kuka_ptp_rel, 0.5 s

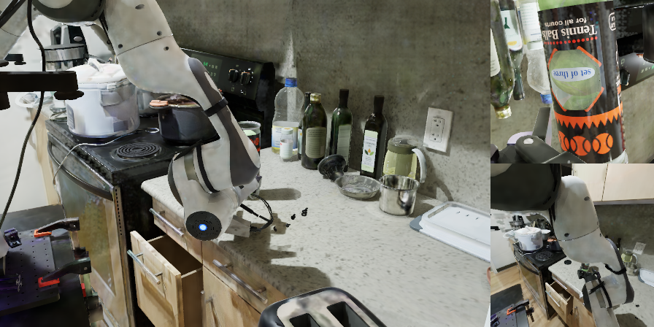R joints -14 42 -10 -119 104 92 -154, 615 8 564, 58 81 -7, -80 58 13, 88. Camera 162 -957 996, 42 83 -36, 89 -45 -1

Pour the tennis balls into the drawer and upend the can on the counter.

PTP_REL {A1 -0.23, A2 2.35, A3 0.35, A4 3.92, A5 -0.55, A6 -0.98, A7 -1.48}
